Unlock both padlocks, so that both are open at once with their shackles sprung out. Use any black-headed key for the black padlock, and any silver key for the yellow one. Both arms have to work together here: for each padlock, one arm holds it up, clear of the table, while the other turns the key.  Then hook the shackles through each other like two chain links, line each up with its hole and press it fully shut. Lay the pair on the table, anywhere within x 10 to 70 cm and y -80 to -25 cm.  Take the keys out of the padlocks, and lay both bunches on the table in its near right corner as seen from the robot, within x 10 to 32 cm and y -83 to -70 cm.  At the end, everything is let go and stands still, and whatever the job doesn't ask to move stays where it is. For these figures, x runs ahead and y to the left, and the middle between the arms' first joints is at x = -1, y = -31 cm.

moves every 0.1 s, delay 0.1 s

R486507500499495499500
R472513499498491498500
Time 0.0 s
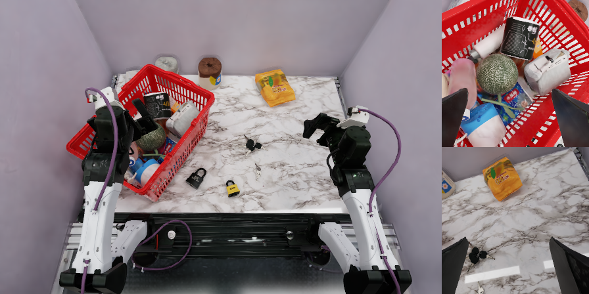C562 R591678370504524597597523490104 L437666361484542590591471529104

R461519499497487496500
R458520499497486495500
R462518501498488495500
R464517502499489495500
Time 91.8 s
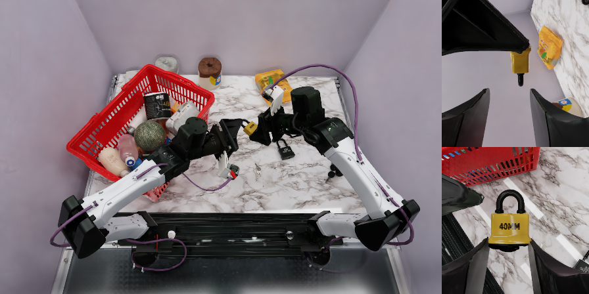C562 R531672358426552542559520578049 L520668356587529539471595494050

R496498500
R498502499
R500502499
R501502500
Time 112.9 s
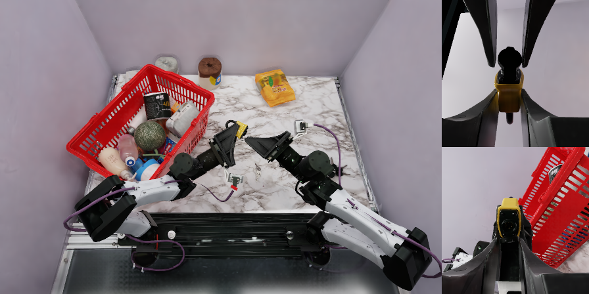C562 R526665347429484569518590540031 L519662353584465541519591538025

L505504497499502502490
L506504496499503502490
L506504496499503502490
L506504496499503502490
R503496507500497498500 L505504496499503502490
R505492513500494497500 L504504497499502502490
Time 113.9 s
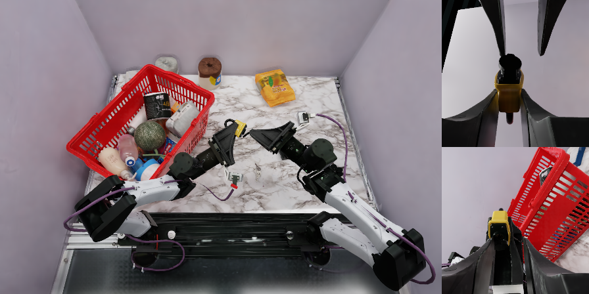C562 R530666356427492568523591535037 L519663353584466542518591538025

R494484492502489501500 L501500498
R493479489504490502500
R495476491506493503471
R496475493506494504471 L500502501
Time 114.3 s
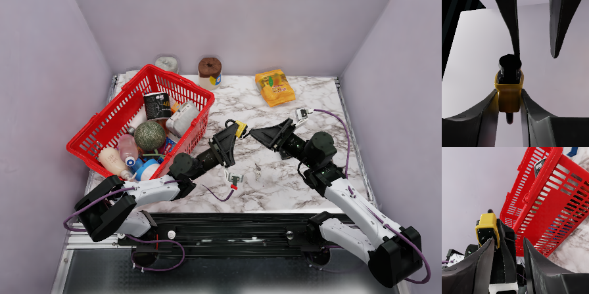C562 R530668355423496564523591533029 L519662353584465541519591538025

R497476494506495504480 L500502502
R498478495506496504500 L500503502
R499484497505497503500 L501503502
R499491498503498502500 L500502502
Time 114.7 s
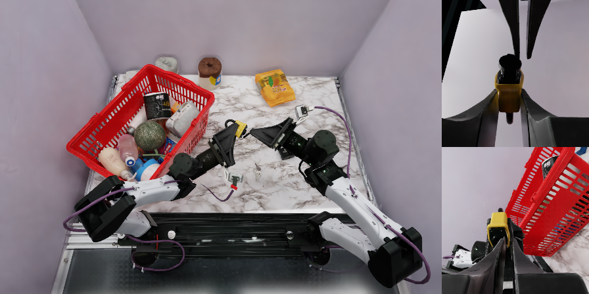C562 R529663354421492561520591537009 L519662353584465541519590538025

R500495500 L501503501
R498499497 L501502501
R497502495 L501502501
R496506490 L501502501
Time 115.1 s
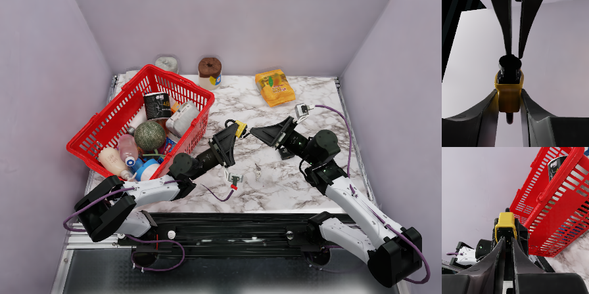C562 R529662354420490560518590539009 L519662353584465541519590538025

R496509485 L500502501
R498512481 L501502501
R500518480 L501502501
R500518484 L501504502
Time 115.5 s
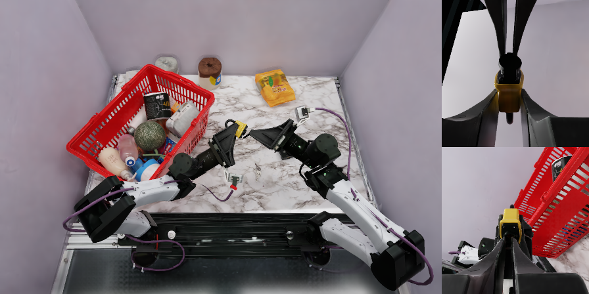C562 R529661350422487561517590541009 L519661352584465540519590538025

R497519485498500498500 L501504502
R495520485498499497500 L501504502
R494521483498499497500 L501504502
R493521484498497497500 L501504502
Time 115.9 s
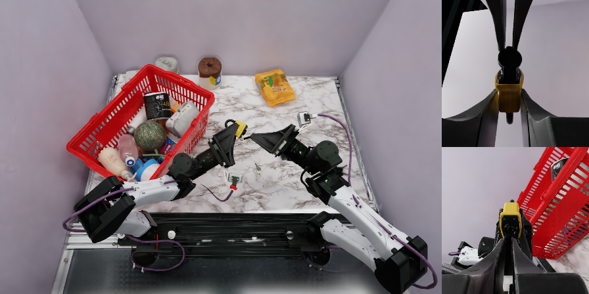C562 R529661348424486564517590541009 L519661352584464540520590538025

R490521485497496496500 L501504502
R488521485497495496500 L501504502
R486522484497495496500 L502504501
R485522483498494496500 L503504500
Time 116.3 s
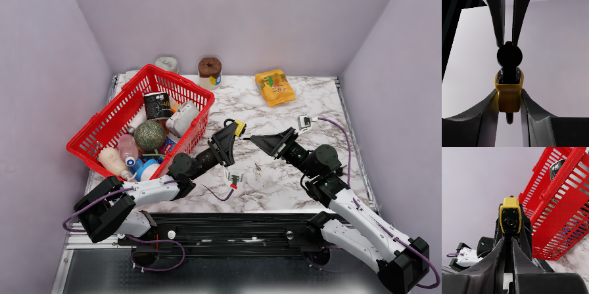C562 R528662347425486565518590540009 L518661354583464543519590538025

R487520484498494496500 L505504497500503502490
R491517488499495497500 L507504495500504502490
R495516493499498497500 L507502494500504502490
R498516497499500497500 L503498495
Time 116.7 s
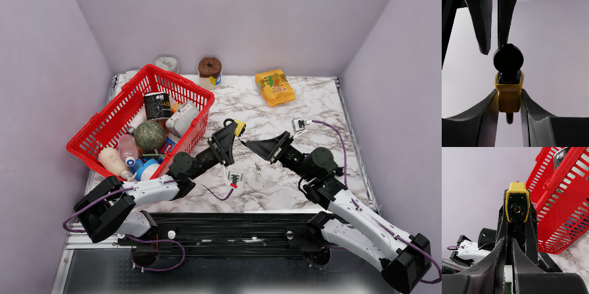C562 R525663343422487561516590541009 L519663354584467543517592537025

R498517497498500497500 L500496498
R498517497498500496500 L498495499
R499515498498500497500 L497494500
R500510499 L497494500
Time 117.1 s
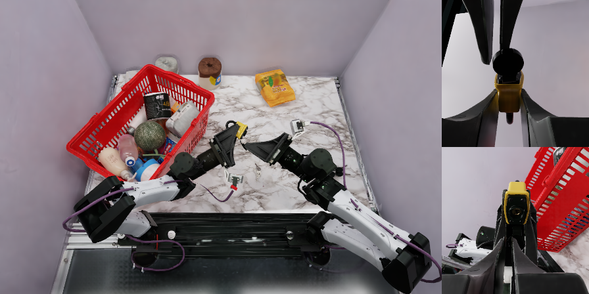C562 R524666342421488560517590540009 L520664353585468541517592536025

R501507500 L497495500
R501503501 L497495500
L498495500
L498495500
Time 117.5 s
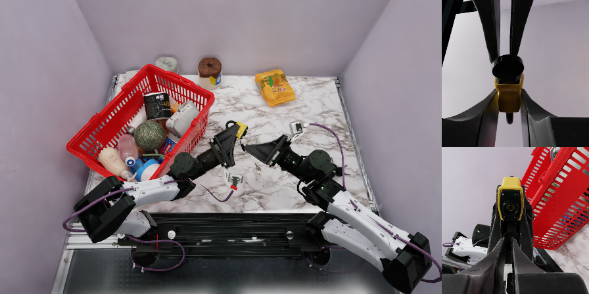C562 R525667342421489560518590540009 L520664353585468541517592536025

L498495500
L499496500
L499497500
L499498500
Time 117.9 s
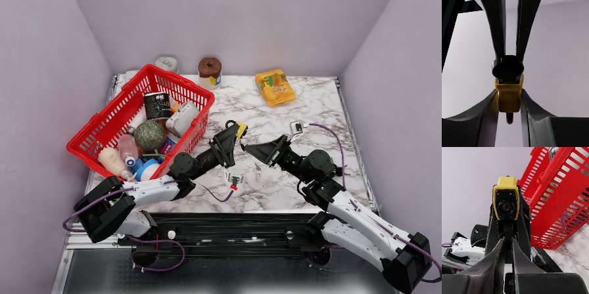C562 R525668342421490560518590539009 L520663353585467541518591537025

hold
hold
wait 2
R511499494
R521500488
